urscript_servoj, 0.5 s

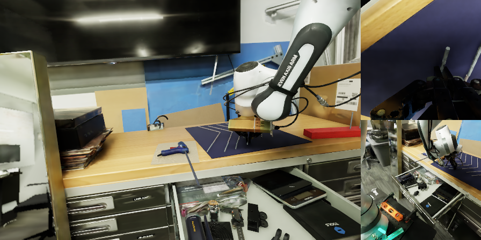R joints -19 25 8 -117 -55 159 80, 660 -142 20, 34 -32 -89, 69 72 0, 3. Camera 73 357 298, 92 -31 -23, -33 -94 -7
servoj([-0.3358, 0.4307, 0.1335, -2.0345, -0.9604, 2.7680, 1.3909])
rq_move(246)

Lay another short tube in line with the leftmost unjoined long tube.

servoj([-0.3332, 0.4329, 0.1305, -2.0345, -0.9679, 2.7713, 1.3959])
rq_move(200)
